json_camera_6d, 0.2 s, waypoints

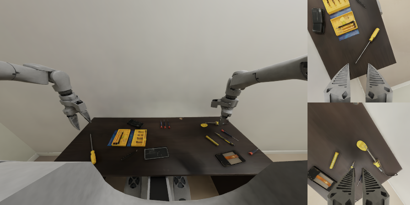R 531 173 689, 11 86 51, 58 -47 67, 26. L -497 158 613, 0 86 50, -35 47 -81, 69. Base. Camera 592, 0 -86 -50
{"right": {"position": [0.531, 0.173, 0.689], "rotation": [-0.805, -0.224, 0.549, 0.583, -0.466, 0.665], "gripper": 0.026}, "left": {"position": [-0.497, 0.158, 0.613], "rotation": [0.935, 0.178, -0.307, -0.355, 0.472, -0.807], "gripper": 0.069}, "base": [0.000, 0.000, 0.000]}

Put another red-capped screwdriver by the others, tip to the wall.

{"right": {"position": [0.575, 0.184, 0.685], "rotation": [-0.642, -0.319, 0.697, 0.760, -0.387, 0.523], "gripper": 0.027}, "left": {"position": [-0.497, 0.158, 0.613], "rotation": [0.935, 0.177, -0.307, -0.355, 0.472, -0.807], "gripper": 0.069}, "base": [0.000, 0.000, 0.000]}
